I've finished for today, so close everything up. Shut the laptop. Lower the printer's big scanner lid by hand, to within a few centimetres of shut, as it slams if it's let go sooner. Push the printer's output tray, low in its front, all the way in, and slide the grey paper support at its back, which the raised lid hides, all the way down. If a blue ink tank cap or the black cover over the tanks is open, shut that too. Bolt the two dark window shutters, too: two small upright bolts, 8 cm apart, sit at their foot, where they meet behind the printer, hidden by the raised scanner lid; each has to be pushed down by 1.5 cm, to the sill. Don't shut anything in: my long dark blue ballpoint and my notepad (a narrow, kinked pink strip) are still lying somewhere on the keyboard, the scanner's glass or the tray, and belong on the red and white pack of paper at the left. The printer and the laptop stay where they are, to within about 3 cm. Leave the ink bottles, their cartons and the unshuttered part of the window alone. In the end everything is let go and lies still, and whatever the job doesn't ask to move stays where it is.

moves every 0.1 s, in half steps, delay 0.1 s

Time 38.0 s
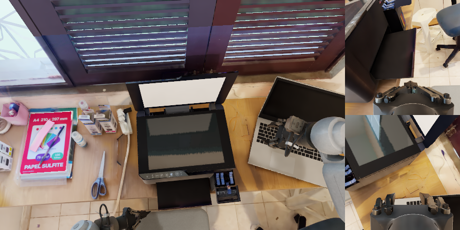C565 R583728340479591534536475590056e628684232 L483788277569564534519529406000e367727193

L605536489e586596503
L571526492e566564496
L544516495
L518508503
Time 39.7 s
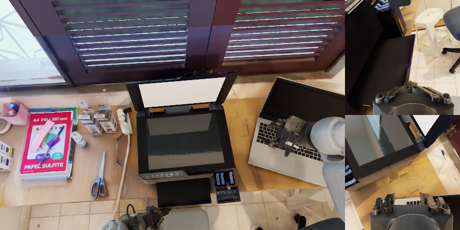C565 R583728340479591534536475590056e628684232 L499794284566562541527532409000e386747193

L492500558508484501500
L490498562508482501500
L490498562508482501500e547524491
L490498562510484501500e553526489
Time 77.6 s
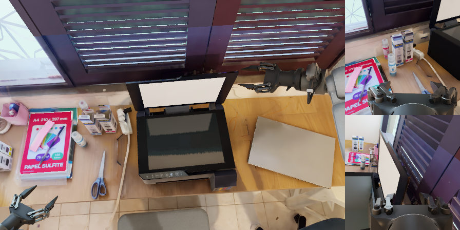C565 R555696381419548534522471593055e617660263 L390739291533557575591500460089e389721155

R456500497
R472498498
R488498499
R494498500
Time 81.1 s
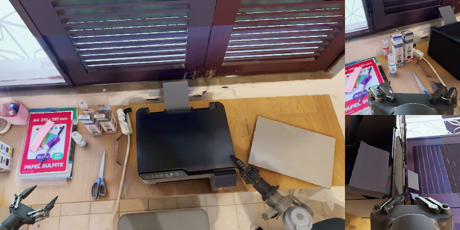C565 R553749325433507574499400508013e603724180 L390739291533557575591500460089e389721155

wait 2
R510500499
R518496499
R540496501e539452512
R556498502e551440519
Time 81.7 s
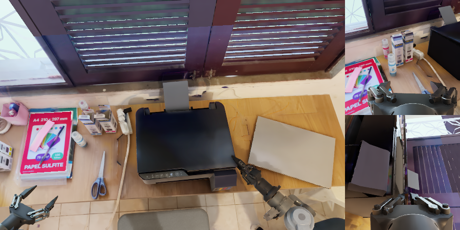C565 R556749325433506574500400508013e604722180 L390739291533557575591500460089e389721155

R566504502
R574500505
R553460523e546436531
R526428540e554420537
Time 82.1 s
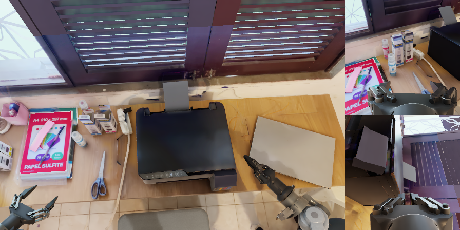C565 R569747326434506575500400508013e612712184 L390739291533557575591500460089e389721155

R477416555492500499487
R454422565486504503487
R419446573473510510494e540438561
R403472582463518518500e541444581
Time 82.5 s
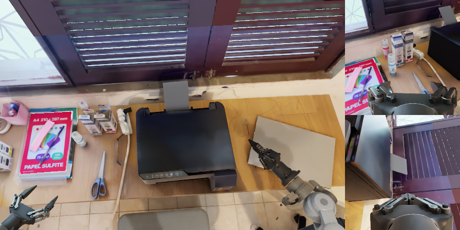C565 R566730342441511580506402518000e621698195 L390739291533557575591500460089e389721155

R379490577457516519500
R379488581455518521500
R376484584455518521500
R372482584459516519500
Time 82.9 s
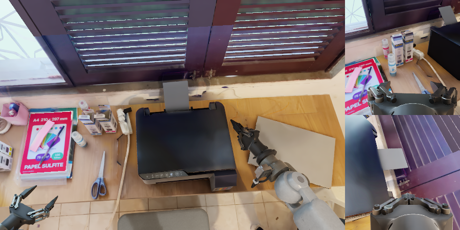C565 R548730360453530583530417547000e627686219 L390739291533557575591500460089e389721155

R374480586459516519500
R374484586457516517500
R380482593459518515500
R380482593459518517500
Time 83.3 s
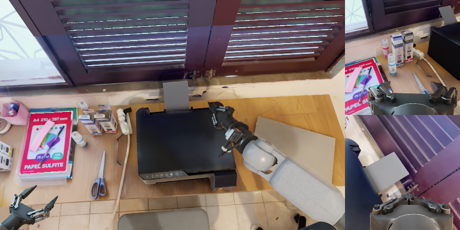C565 R527728378460549577552442563000e621668256 L390739291533557575591500460089e389721155

R388490591461516516500
R396494592465516514500
R415512583477512511500
R427528574490506505500
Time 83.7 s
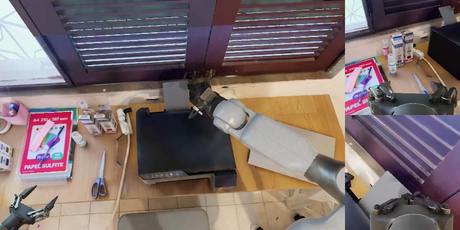C565 R510727393463562569564464567000e605658280 L390739291533557575591500460089e389721155

R450546559494502502500e424486561
R459546552e431488550
R476532537
R481522523
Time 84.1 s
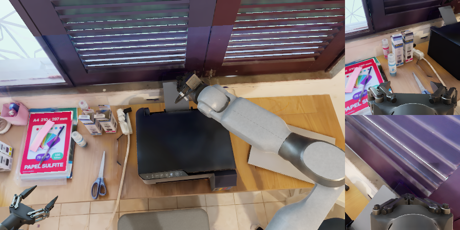C565 R500734406463564567566468567000e591656292 L390739291533557575591500460089e389721155

R491512509
R498506502
hold
hold
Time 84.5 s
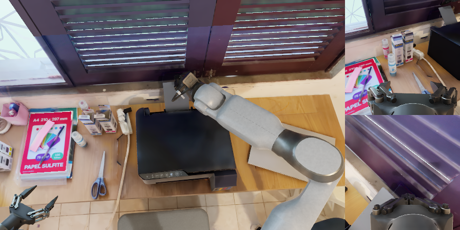C565 R499736407463564567566468568000e589657294 L390739291533557575591500460089e389721155

R501506490
R499512482
R502528468
R505540460
R509548452
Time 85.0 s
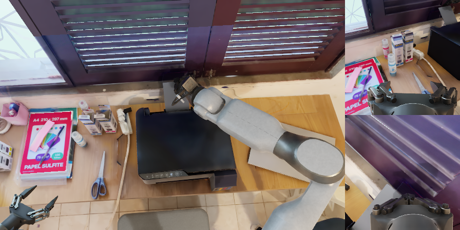C565 R499739403463563568566467567000e591658293 L390739291533557575591500460089e389721155

R509552448e517506489
R509554448e517508491
R509554448
R509550452
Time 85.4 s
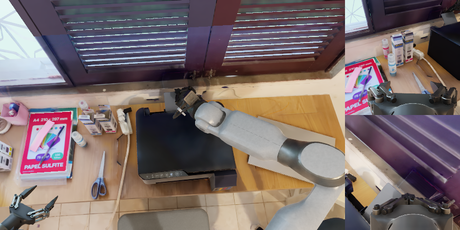C565 R500747395463563568566467567000e594660291 L390739291533557575591500460089e389721155

R509550454
R506538466
R506528474
R503516486
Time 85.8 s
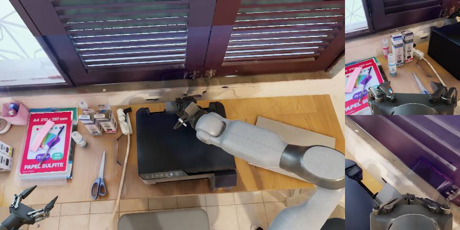C565 R501753389463563568566467567000e596662290 L390739291533557575591500460089e389721155

R503512490
R502508494
R502508494
R502508494
R502508494
R502506496
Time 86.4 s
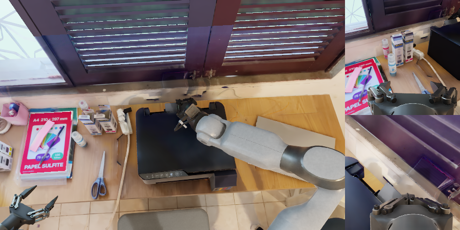C565 R501754388463564567566468567000e596662290 L390739291533557575591500460089e389721155

R500504498
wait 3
R498500498
R498500496
R498502494
R499504492
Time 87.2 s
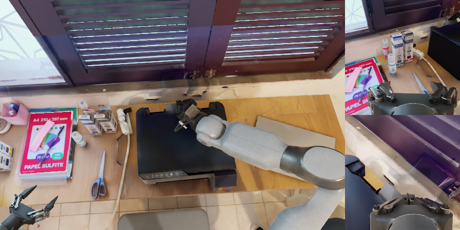C565 R501755387463564567566468568000e596663290 L390739291533557575591500460089e389721155

R500502494
R500504496
R500504496
R500504496
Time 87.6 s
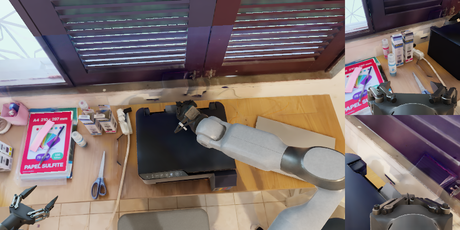C565 R501755386463564567566468568000e597663290 L390739291533557575591500460089e389721155

R500506494
R501510490
R501510490
R503512490
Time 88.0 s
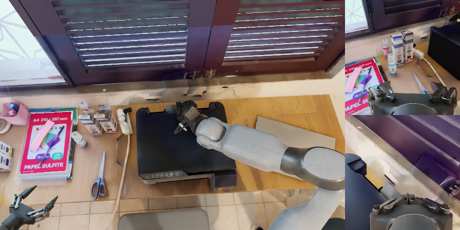C565 R502755386463563568567467567000e597663289 L390739291533557575591500460089e389721155

R500500500500500500500
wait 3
R501488508
R503474516
R514460533507494490500
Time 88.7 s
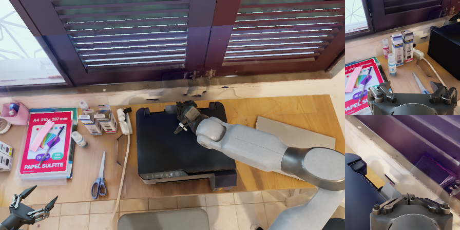C565 R502755386463565567566468568000e597662289 L390739291533557575591500460089e389721155

R521446549513488481500
R531452556520482471500
R535460556524478465500
R539472553525476459500
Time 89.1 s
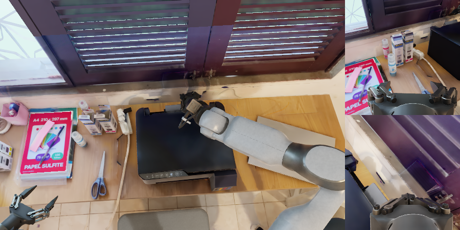C565 R508749395467564569549449571000e594656289 L390739291533557575591500460089e389721155

R539474553525476457500
R537474552525474457500
R537474550525474457500
R539476551523476457500
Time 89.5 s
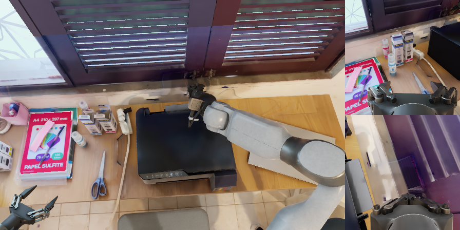C565 R515746403472562573520430568000e590651290 L390739291533557575591500460089e389721155

R537476550523474457500
R529478552520478465500
R523484550516484473500
R507492547509490485500
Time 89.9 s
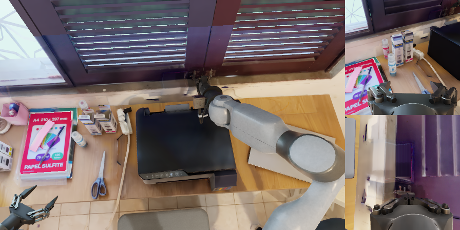C565 R523744413477559578487419557000e584646293 L390739291533557575591500460089e389721155

R499496544504496494500
R494498532e491516513
R493496522e498514508
R493492512
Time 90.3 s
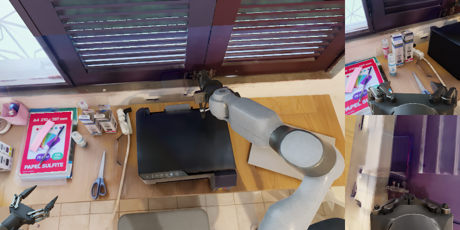C565 R523745418478559578483419556000e581647295 L390739291533557575591500460089e389721155

R498492508
R496490506
R496490504
R496490504
R494490504
R496492504
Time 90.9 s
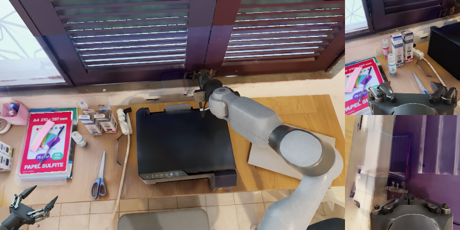C565 R523744419478558578484419556000e581648295 L390739291533557575591500460089e389721155

R498494504
R500496502
hold
hold
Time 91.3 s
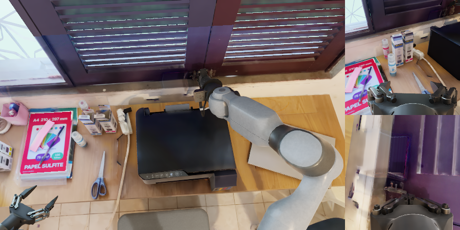C565 R523744419477558578484419556000e581648295 L390739291533557575591500460089e389721155

hold
R500502502
R502504502
R502504506
R499504508
R498502506
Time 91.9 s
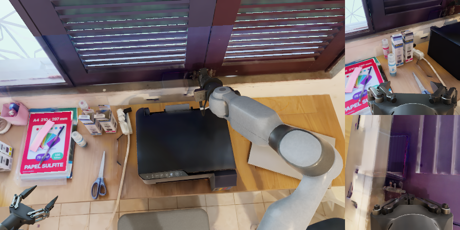C565 R523744420477558579484418555000e581648296 L390739291533557575591500460089e389721155

R498504506
R498504508
R500504506
R500500500
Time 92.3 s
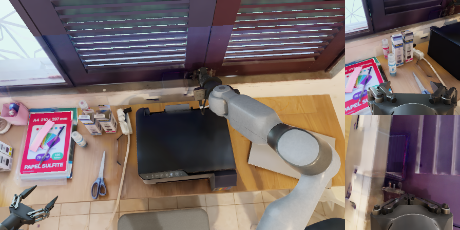C565 R522744421477558578483419556000e580649296 L390739291533557575591500460089e389721155

R500500500
hold
hold
hold
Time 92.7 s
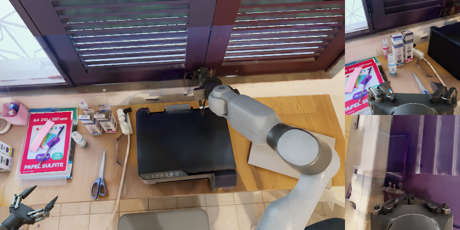C565 R522744421477558578483419556000e580649296 L390739291533557575591500460089e389721155

R500502498
R500504494
R500508494
R500514496
R502516496
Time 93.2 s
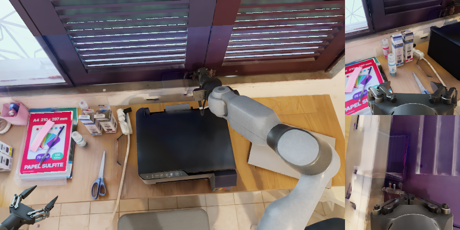C565 R522745421477557579484418555000e580649296 L390739291533557575591500460089e389721155

R502516496
R502514498
R502518498
R500520496
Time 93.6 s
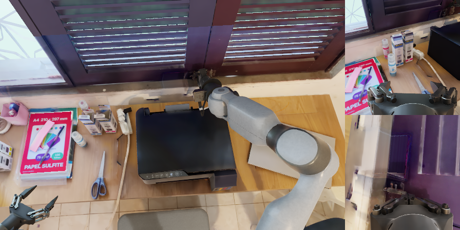C565 R522746421477557579484418555000e580650297 L390739291533557575591500460089e389721155

R500518496
R500518496
R500518496
R500518494
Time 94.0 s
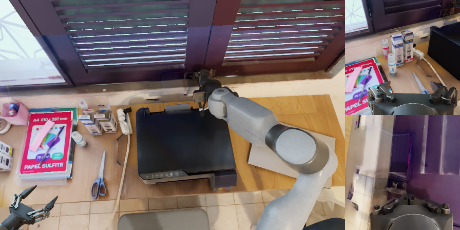C565 R522748421477557579484418555000e580651297 L390739291533557575591500460089e389721155

R498518494
R500520496
R500518496
R500516494
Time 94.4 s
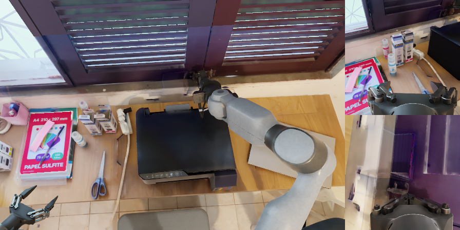C565 R522749421477557579484418555000e580652297 L390739291533557575591500460089e389721155

R500516494
R500514494
R500500500500500500500
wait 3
R508492495
R515484491
R535474490
R551470489
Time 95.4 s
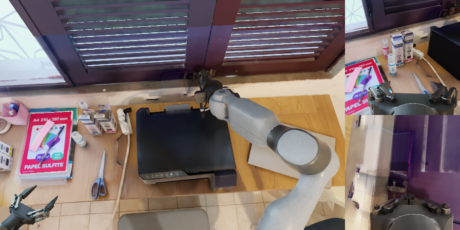C565 R525746420477557579484418554000e582650295 L390739291533557575591500460089e389721155

R568478498
R574490509
R563504510
R551506511
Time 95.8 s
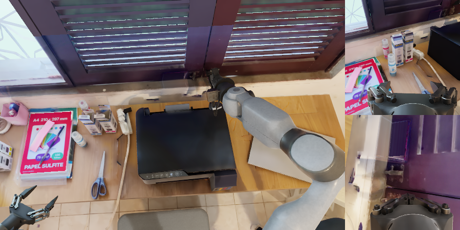C565 R537743421477557579484418554000e587649292 L390739291533557575591500460089e389721155

R528508506
R518508501
R508508499
R506506498
